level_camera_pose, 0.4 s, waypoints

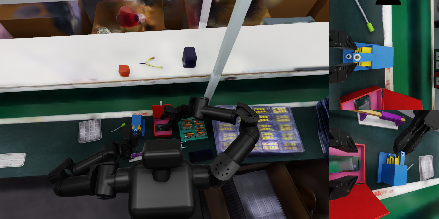R -37 1174 512, -61 79 -4, -7 -1 100, 58. L -219 1195 450, 0 76 65, 100 0 0, 31. Camera 1274, -1 89 46, 100 2 0
R491794378439579496493499600058 L445799362500576565600500500031

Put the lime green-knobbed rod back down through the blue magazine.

R491794378439579495492500600059 L442788358506584555598504483048
